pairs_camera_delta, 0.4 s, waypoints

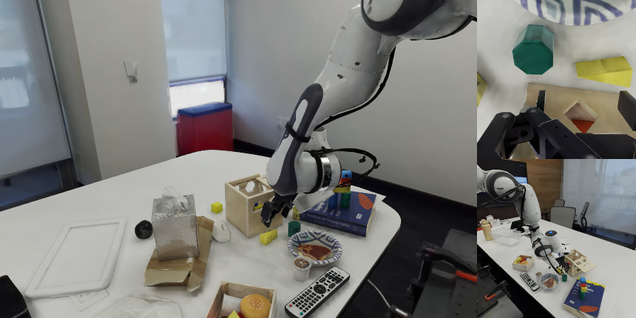R 115 189 995, -18 80 58, -76 26 -60, 75. Camera 599, -2 -93 -36

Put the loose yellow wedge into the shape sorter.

position x=-13 y=+13 z=-24 rotation rx=-11.3 ry=-3.4 rz=-12.8
